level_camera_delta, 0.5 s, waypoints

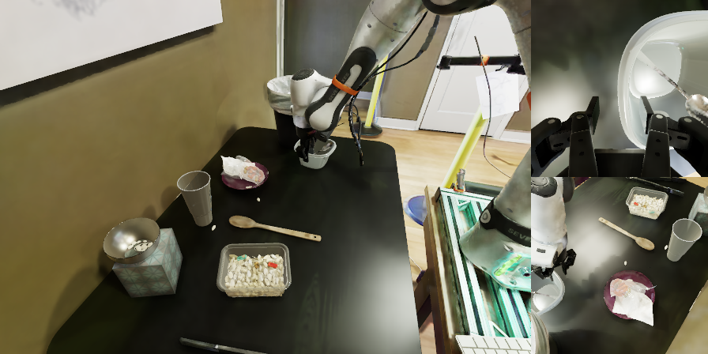R 153 558 875, 14 97 19, 54 -23 81, 48. Camera 641, -2 60 80, 100 4 0

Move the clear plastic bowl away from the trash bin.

R497517516502498501460
